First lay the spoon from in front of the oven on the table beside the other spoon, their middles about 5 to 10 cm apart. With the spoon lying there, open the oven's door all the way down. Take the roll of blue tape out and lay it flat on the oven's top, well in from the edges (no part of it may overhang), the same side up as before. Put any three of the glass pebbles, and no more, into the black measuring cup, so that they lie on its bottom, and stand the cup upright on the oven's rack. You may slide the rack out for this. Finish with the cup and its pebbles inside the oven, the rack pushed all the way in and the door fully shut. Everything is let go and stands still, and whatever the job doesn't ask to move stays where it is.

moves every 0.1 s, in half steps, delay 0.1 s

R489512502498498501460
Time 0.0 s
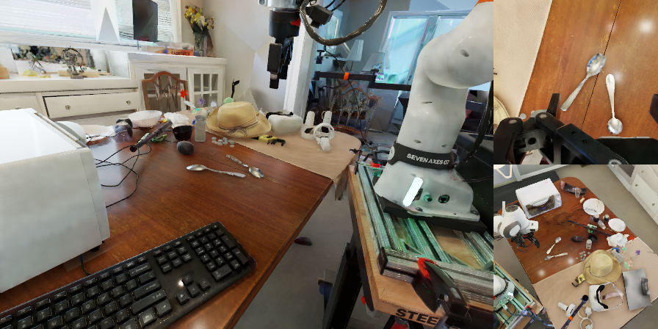C525 R523524418505598518465519408088e629420375

R478526502497498499460
R460548504496496500460
R445566507493494500466
R450556508493494500476
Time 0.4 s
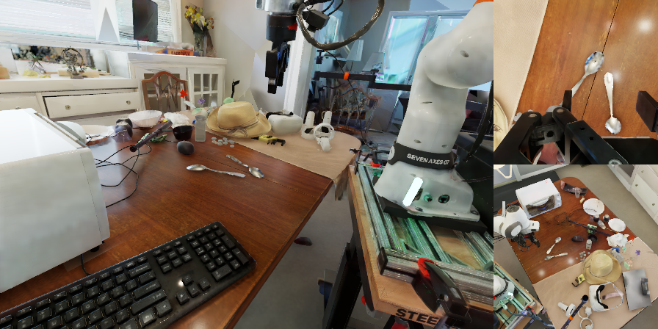C525 R520528418504598517466518408062e625419376

R445560511493492500484
R439562516491492501494
R436564515491492501500
R433570517491490501500
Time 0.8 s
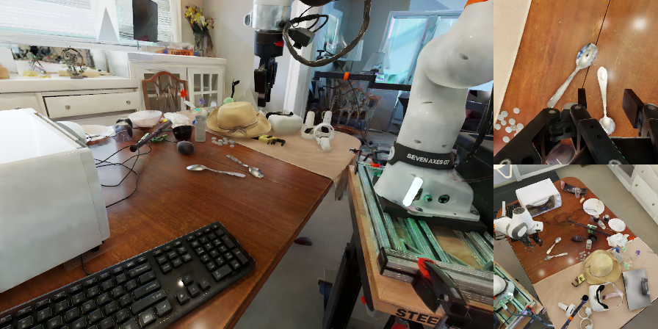C525 R513537418503599514468514406042e614417381

R428576518490490499500
R428574518490490499500
R428576518490490499500
R425578517491490501500
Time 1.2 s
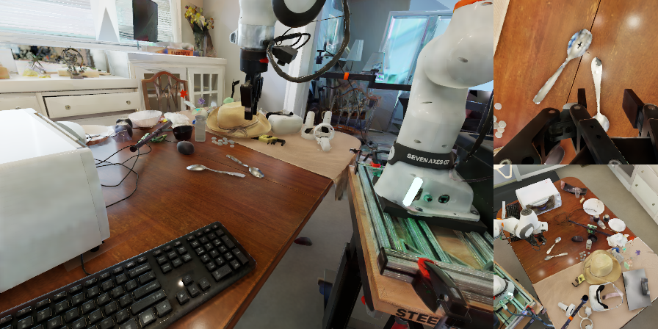C525 R505547419502599511472511405042e600418387

R428574518489490502500
R427576516489490502500
R428576518489490502500
R431572518491492501500
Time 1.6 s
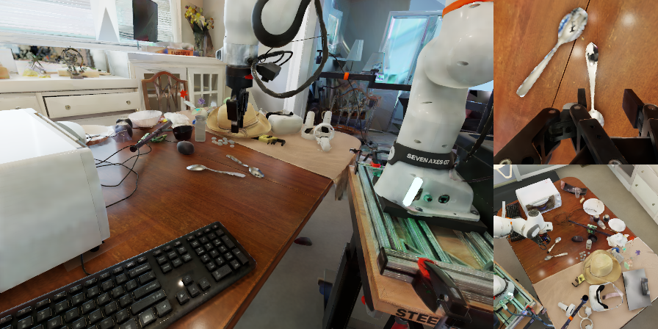C525 R496558420501600507476507403042e586421392

R446554516491494501500
R452548514493494500500
R458538513494494502500
R463534512494494502500
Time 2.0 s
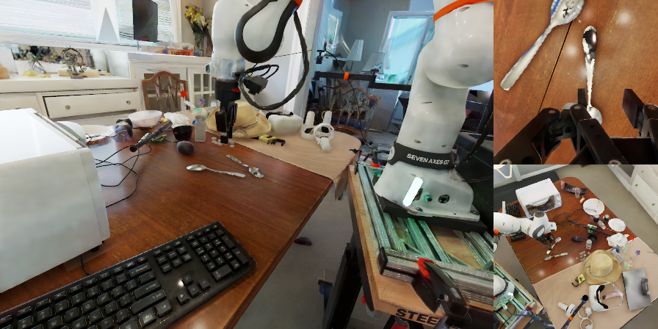C525 R489566421501600504479504402042e575425397

R466530510494496502500
R470526509495496503500
R475522509495496503500
R477520508
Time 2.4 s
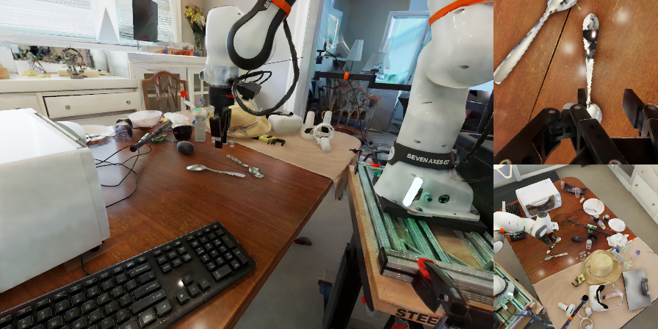C525 R485570422501600502480502402042e570428399

R479518508
R478516507
R482514505
R484510505
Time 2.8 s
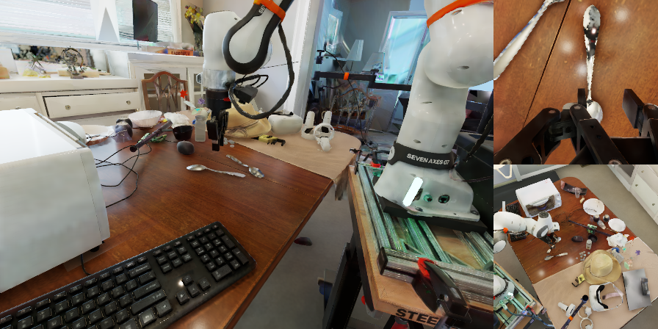C525 R483573422501600502481502402042e568430400

R489506505
R491504504
R493502504
R495502503
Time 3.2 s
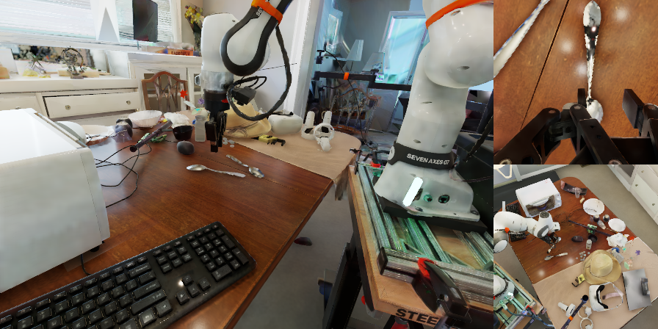C525 R482574423501600501481502402042e567431401

R497502502
hold
hold
hold
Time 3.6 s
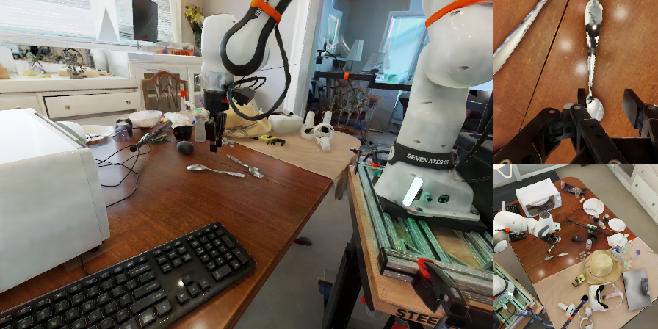C525 R481574423500600501481501402042e566431401

hold
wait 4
R502514503
R505532504
R509556506
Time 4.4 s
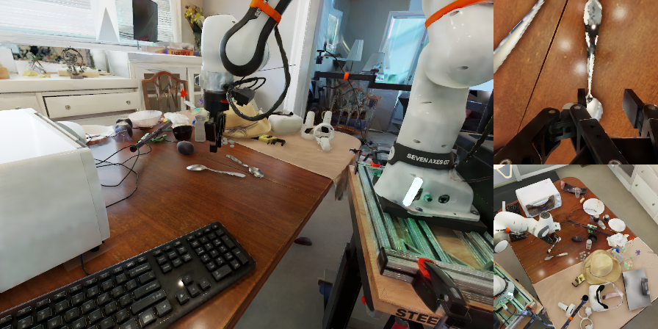C525 R481575423500600500482500402042e566431402

R510570508
R511568510
R511562510
R506550510
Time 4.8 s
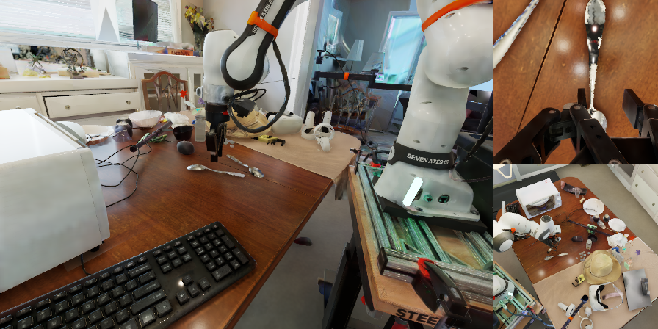C525 R482583423500600499481499402042e562435404

R504538509
R501530509
R499524510
R499522510
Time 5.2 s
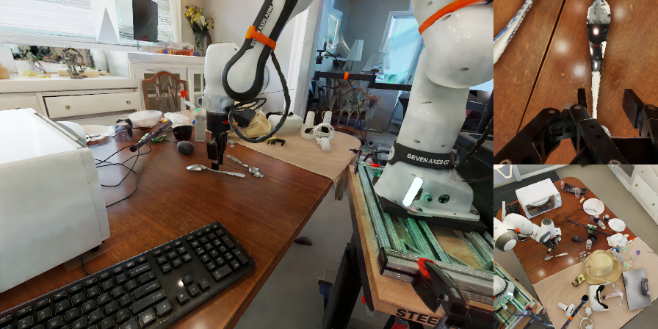C525 R483589423500600498480498402042e558438405

R500522512
R502522511
R502520511503496498500
R501514509503496498500
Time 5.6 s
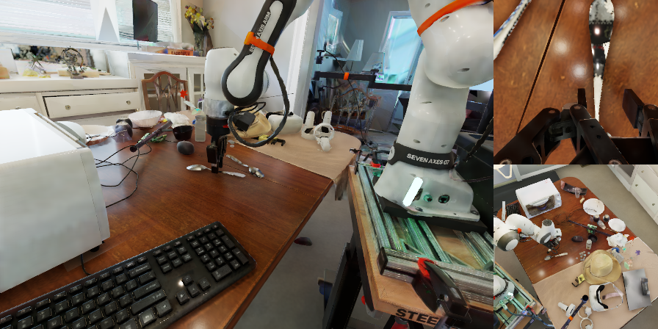C525 R483592423499600498480498402042e557440406

R501508509504496500500
R501504509
R502502511
R504502509
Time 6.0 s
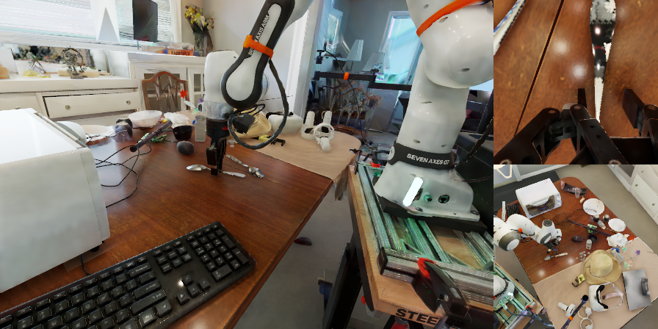C525 R482594423499600498480498402042e556441407

R504502509503496498500
R504502507
R502500503
hold
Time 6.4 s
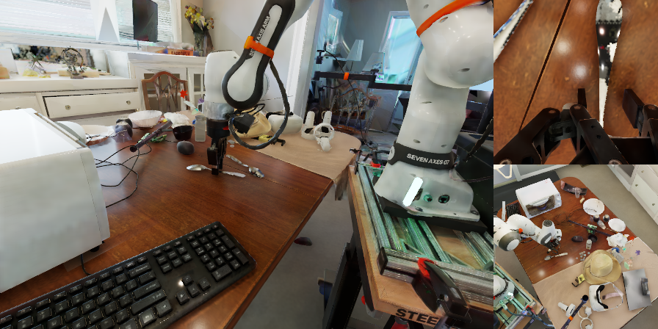C525 R483594424500600499482499402042e556441407

hold
hold
hold
R501500497502502499460
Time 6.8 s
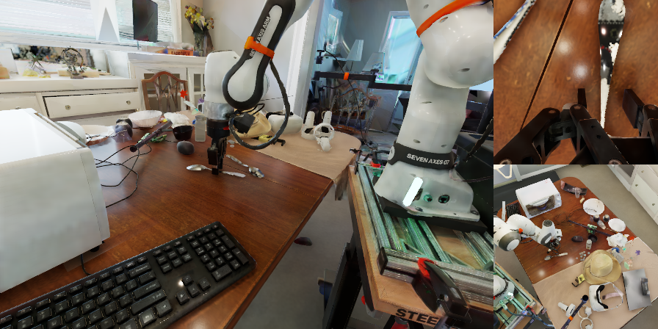C525 R483594424500600499482499402042e556441407

R502500499502502499460
R502500499502502499461
R502500499500502500470
R502500499500502500479
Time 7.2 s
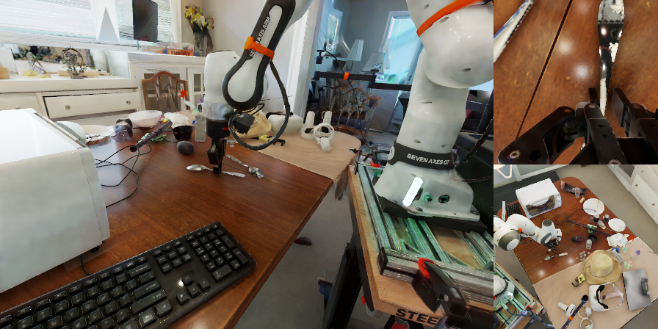C525 R483594424500600500483500402016e555441406

R500500500500502500489
R500500500500502500491
R500500500500500500491
R500500500500500500491
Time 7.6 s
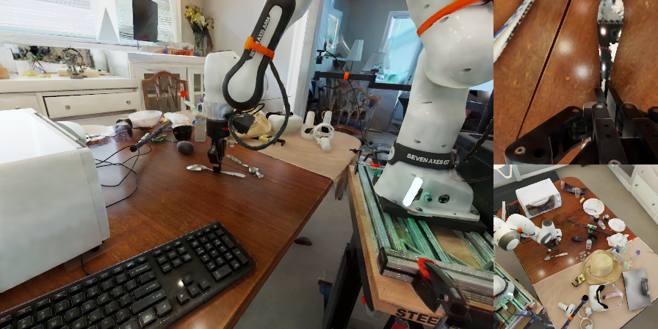C525 R483594424500600500482500402009e555441406

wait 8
R500482500
R500464500
R514440507500506500491
R530420514499514498491
R558424527499528498491
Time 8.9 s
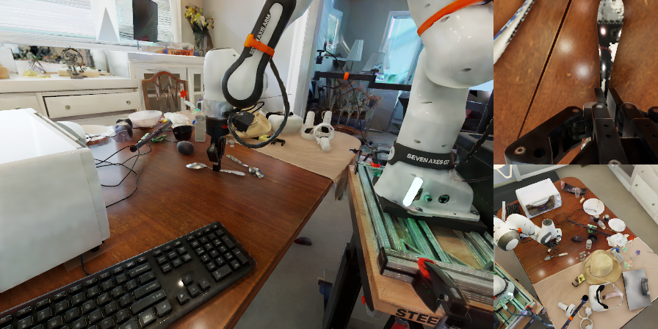C525 R482591425500600501481501402009e557439406

R583438537497538499491
R578458526498532501491
R586474526497536502491
R588480527497540502491
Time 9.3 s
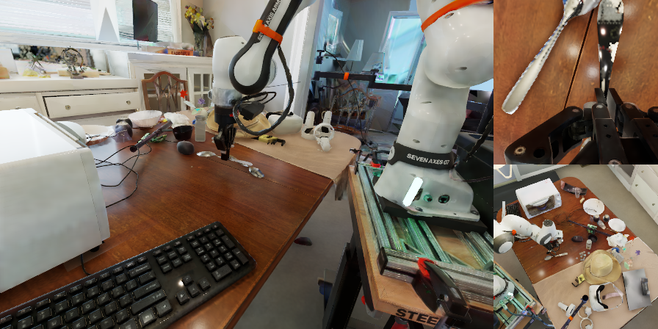C525 R490585431501600501467502406009e563434405

R568484518498534504491
R573484525499536506491
R576482530499540506491
R563482521499534506491
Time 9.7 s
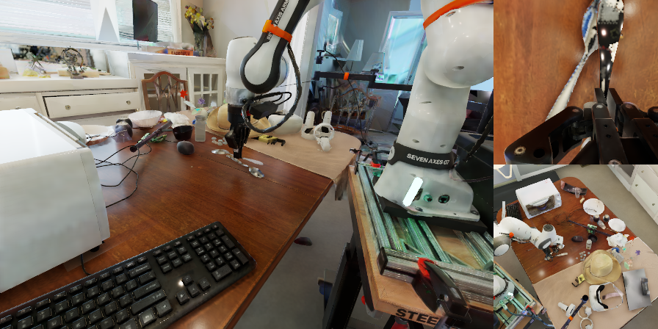C525 R500585436503600501451502413009e567432405

R569482527499536506491
R576482530499540506491
R562482522500534507491
R568488525500536507491
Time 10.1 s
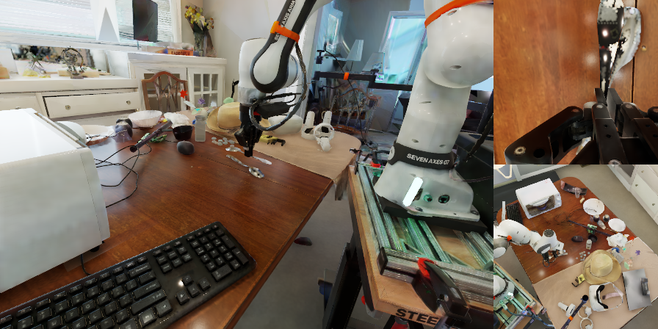C525 R509585441503600500436502423009e571430406

R567492526500536507491
R562494522500534504491
R549506516500526504491
R531516508502518506491
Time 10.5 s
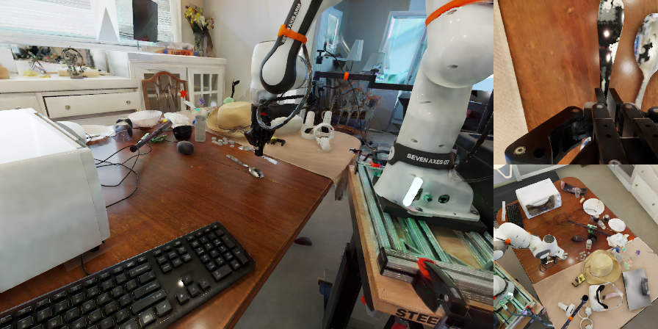C525 R518585446503600500425502434009e573429407

R519522500500512507491
R513526499499510506491
R510528501500508504491
R507524503500506504491
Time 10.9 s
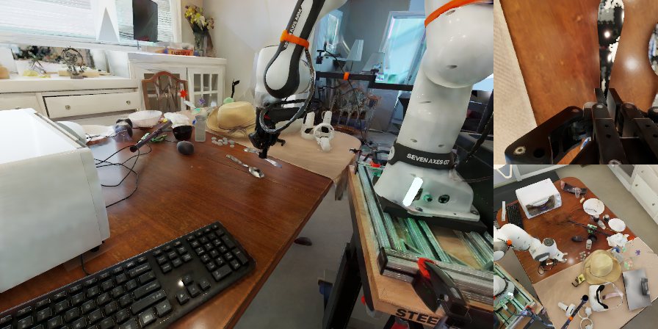C525 R521588446502600500421502438009e572429408

R504522502500506504491
R505520504500506504491
R505520504499506506491
R502516503499506506491
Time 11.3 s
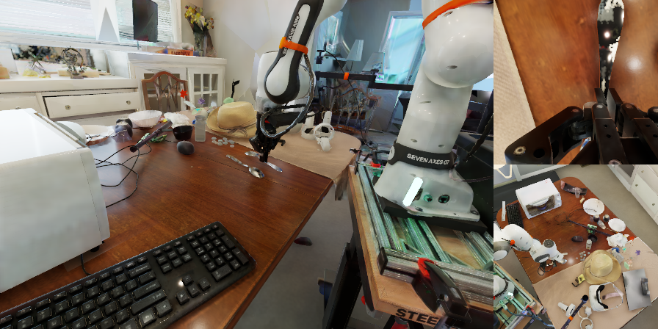C525 R522592446502600500420502439009e570431410

R501510502499504506491
R499506503
R497502502
R497500502
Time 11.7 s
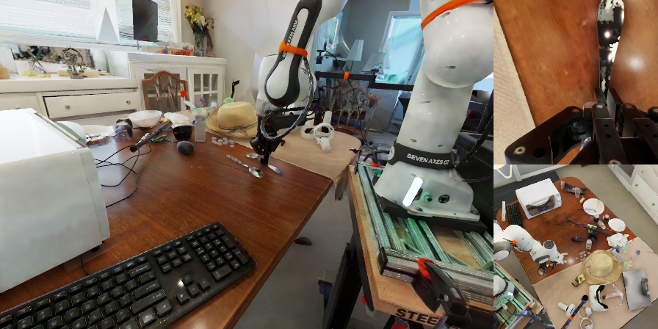C525 R523594447502600500420501441009e569432411

R497498502
hold
hold
hold
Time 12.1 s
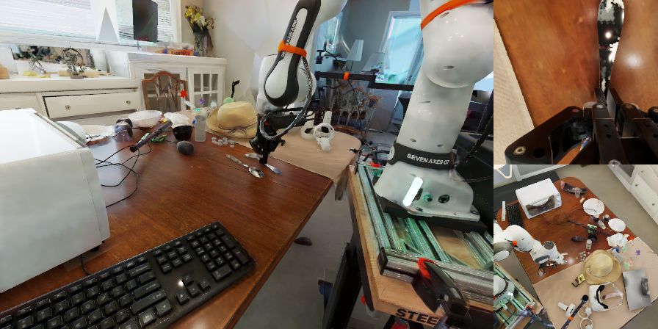C525 R522593447500600500419500442009e569432411

hold
hold
hold
hold
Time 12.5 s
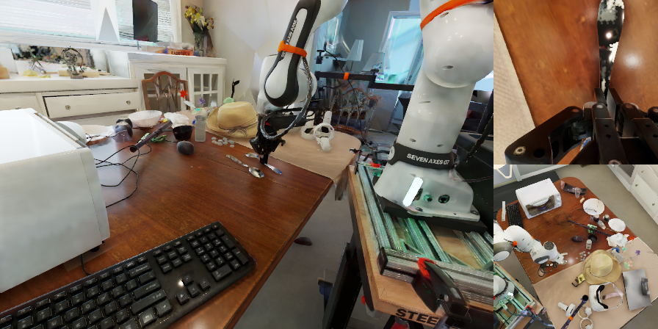C525 R522593447500600500419500441009e569432412

hold
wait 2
R500498500500500500540
R500498500500500500540
R500498500500500500540
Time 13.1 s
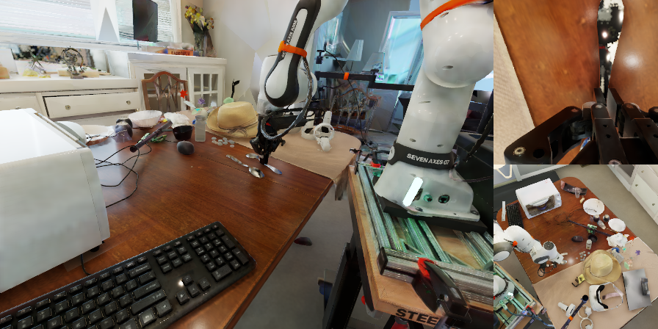C525 R522594447500600500419500441015e569432412

R500498500500500500531
R500498500500500500522
R500498500500500500513
R500498500500500500505
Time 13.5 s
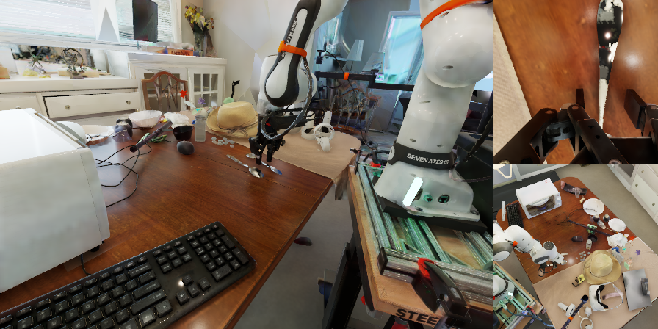C525 R522594447500600500419500441048e569432412

hold
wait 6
R500482500
R500464500
R496432493
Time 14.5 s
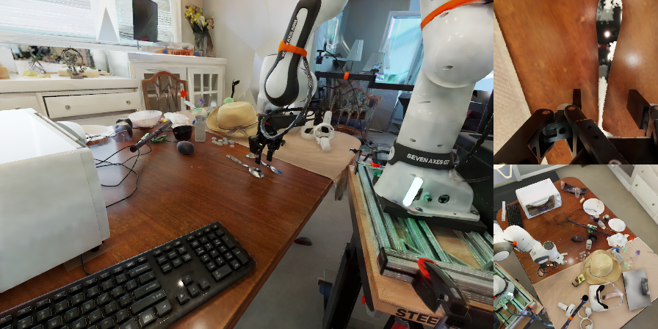C525 R522593447499600500419499441050e570432411

R494406487
R466398462496498500500
R440400439494496502500
R428422425493496504500
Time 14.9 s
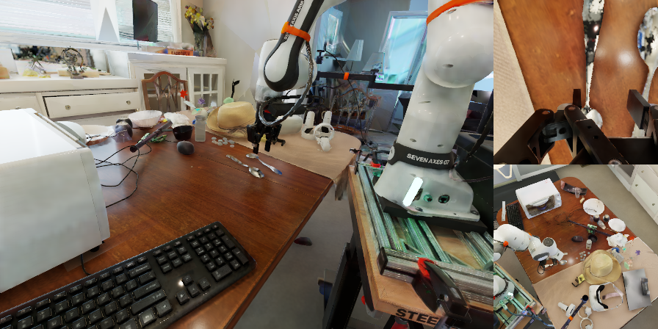C525 R518582446497600499420498440050e577427406

R422444422492498503500
R423462428492500503500
R444480453493502500500
R441484457493502500500
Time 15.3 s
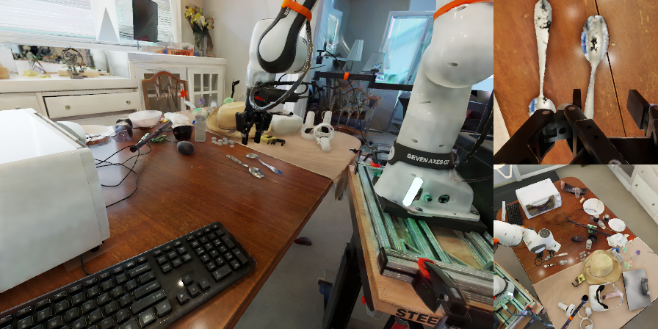C525 R507572435494600497423493436050e582423400

R438482454493502500500
R425478446491502501500
R438484454493502500500
R437484453493502500500
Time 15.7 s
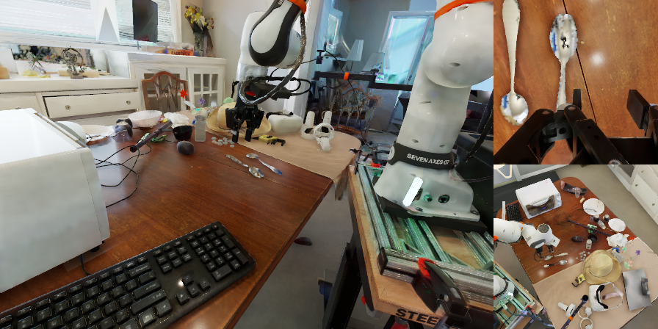C525 R499569429491599494425490435050e581423398

R433484451493502500500
R424482444491502501500
R438488454493502500500
R434490452493502500500
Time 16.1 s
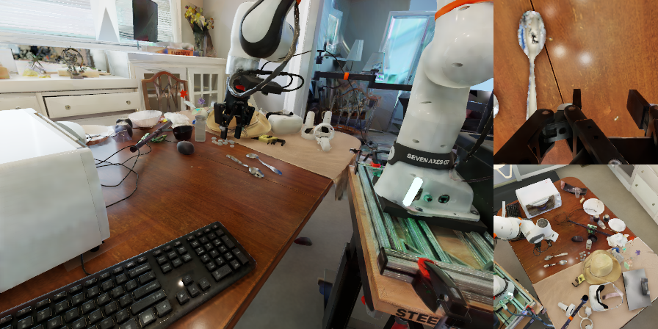C525 R491564422489599492426486434050e580423397

R430492450493502500500
R419490445490502499500
R433496455492502498500
R429496453492502498500
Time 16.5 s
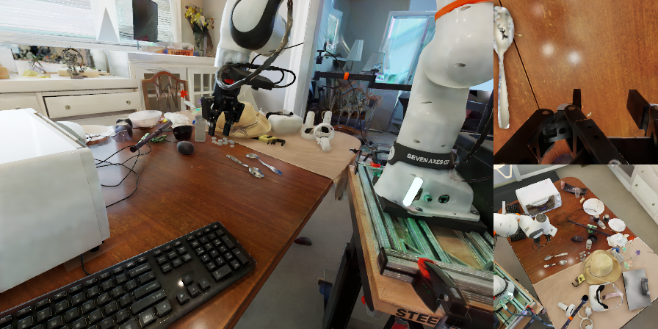C525 R482560416486598489428483433050e579424396

R428494451492502498500
R418490443490502499500
R434496452492502498500
R431496452492502498500
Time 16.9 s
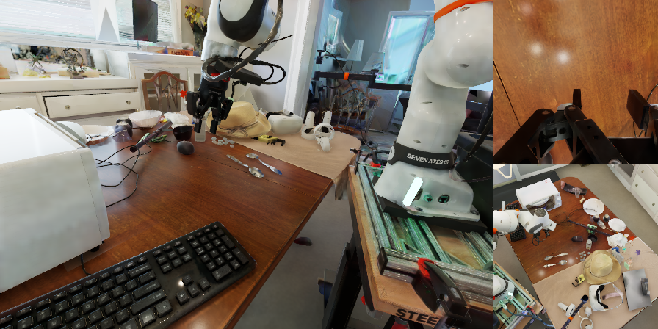C525 R473557409484598487430479431050e576425395

R427496449492502498500
R418492443490502499500
R432498453492502498500
R430498450492502498500
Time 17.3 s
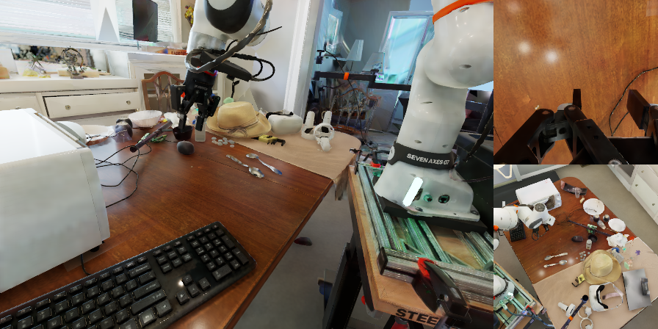C525 R465553402482597484432476431050e573426395

R427498449490502499500
R417492441490502499500
R434498452492502498500
R431498452492502498500
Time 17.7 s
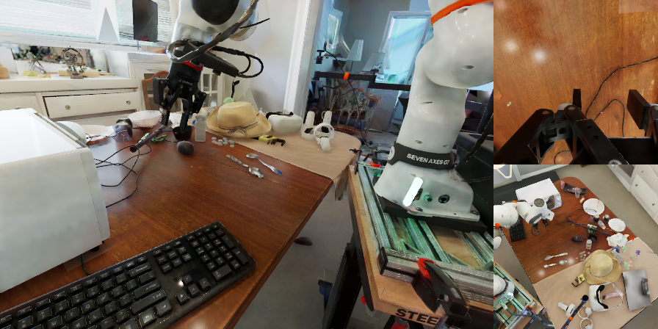C525 R456550395479596481434472430050e570428395

R427498449492502498500
R418494443490502499500
R432500453491502496500
R430502450491502496500
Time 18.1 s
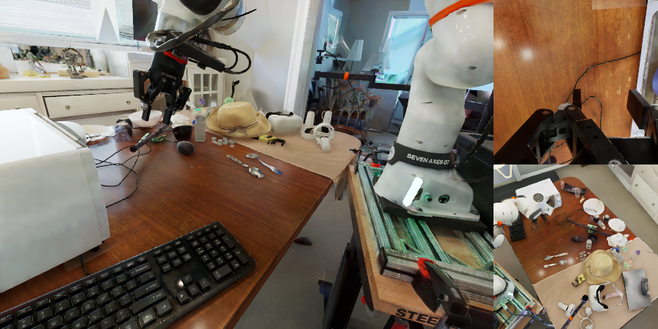C525 R447546389477595478437469429050e566430394

R426500448491502496500
R416496442492500498500
R432502453492502498500
R429504453493502497500
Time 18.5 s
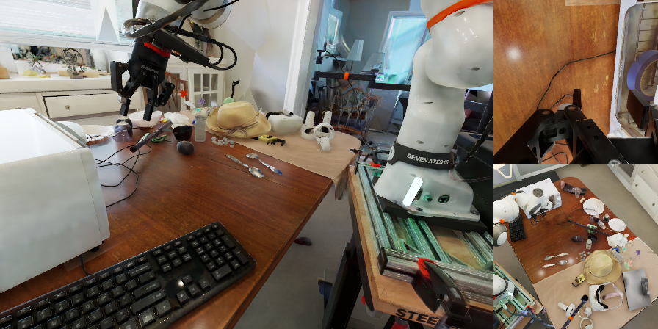C525 R438543382475594475439465429050e562432394

R427504452493502497500
R422500448492500498500
R431504456493502497500
R437508462495502496500
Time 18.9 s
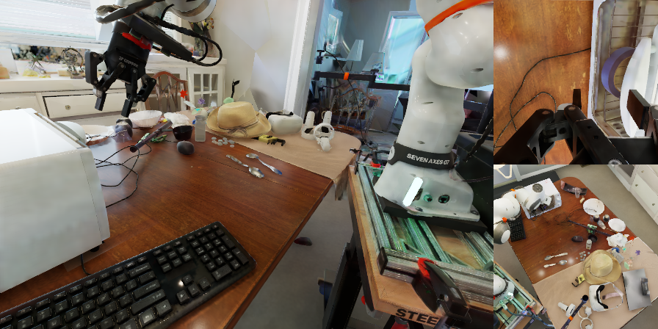C525 R430539375473592472441461429050e558436393

R445512469497502495500
R448514471497502495500
R455516474497502495500
R461518480498504494500
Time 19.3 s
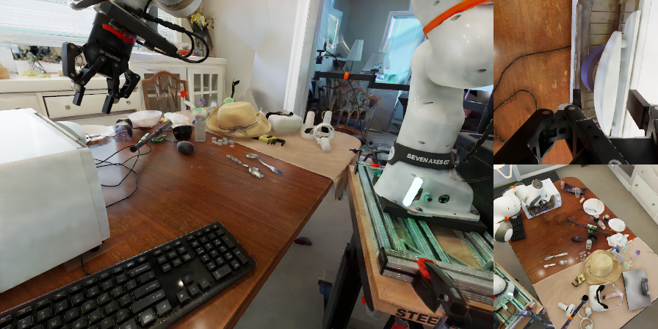C525 R423537370472591469443458429050e554439393

R466520484498504494500
R470520486500504493500
R474522488500504493500
R474522488500504493500
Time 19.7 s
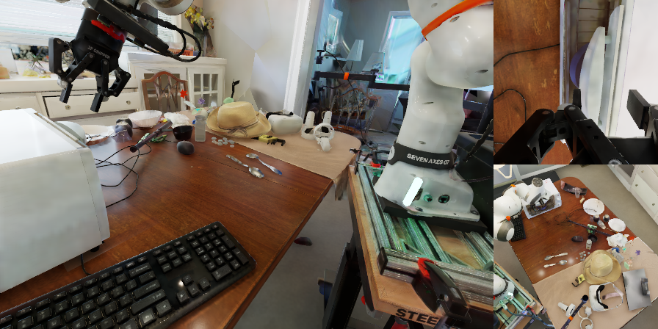C525 R420535367472590467444457429050e552441392

R476522489501504494500
R480524491501504494500
R485526495502504492500
R487528499502504492500
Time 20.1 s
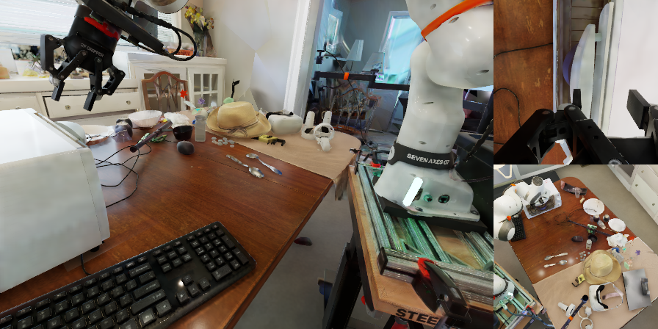C525 R418534366471590467445456429050e550442392

R490528499502504492500
R491530501502504492500
R493530500503504493500
R491526501503504493500
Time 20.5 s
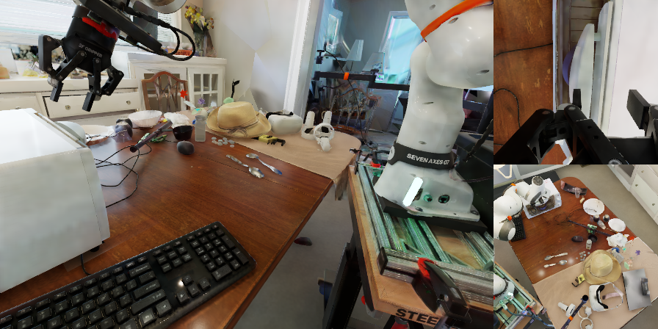C525 R417535365472590467444457429050e550443392

R493518500
R496508500
hold
R500496504
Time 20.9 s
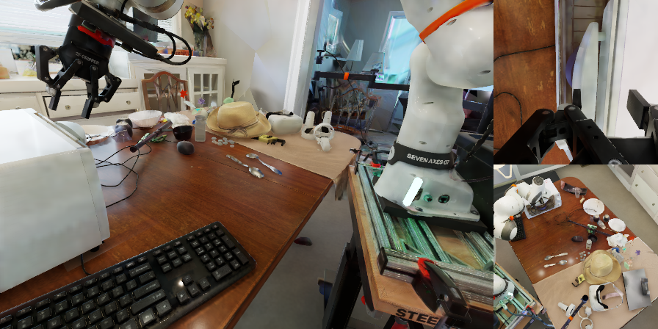C525 R416539365474591468442458430050e547446392

R502494503
R504496502
R506498501
R506500501
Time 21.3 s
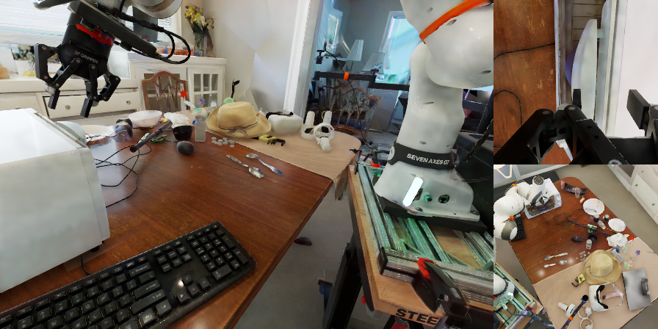C525 R415538365474591468442459430050e547446392

R506498501
R506498501
R506498501
R506498501
R507506503
R507514503500502500500
R507526503
R504534502
R501530502
R496530500
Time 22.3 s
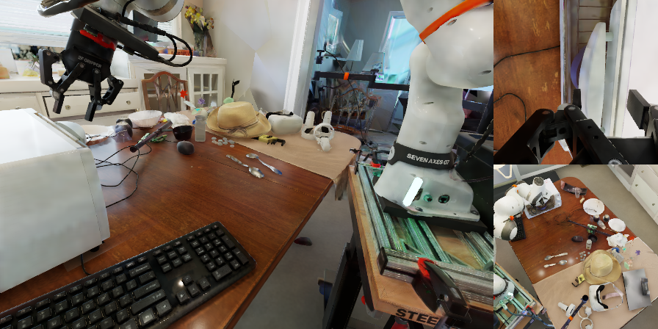C525 R417541366475592468441460430050e547446392

R492528498
R489526498
R489526498
R487526499
